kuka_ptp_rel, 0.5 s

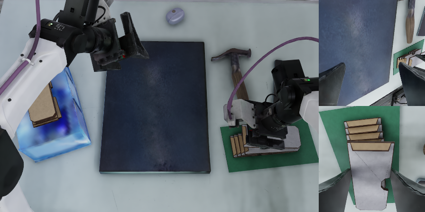R joints 6 92 61 -59 -20 -84, 265 -256 69, -3 33 -94, 100 0 -3, 61. L joints -18 109 95 -40 21 -34, 421 83 178, 42 -51 -75, 2 -82 57, 84. Camera -4 2 880, 39 1 -92, 2 -100 0

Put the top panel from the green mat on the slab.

R: PTP_REL {A1 8.34, A2 6.92, A3 8.39, A4 6.78, A5 4.91, A6 29.77}
R: GRIP(50.0)
L: PTP_REL {A1 0.00, A2 0.00, A3 0.00, A4 -0.07, A5 -0.16, A6 0.09}
L: GRIP(83.6)
